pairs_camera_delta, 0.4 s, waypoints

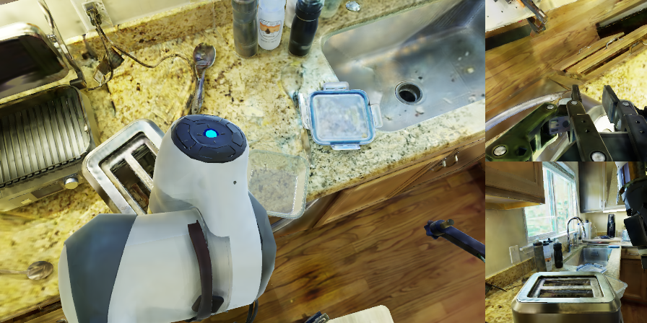R -125 172 581, -28 57 77, -96 -23 -17, 28. Camera 883, 0 -38 -92

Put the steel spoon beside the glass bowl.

position x=-130 y=+40 z=+55 rotation rx=-13.7 ry=+6.2 rz=+27.2
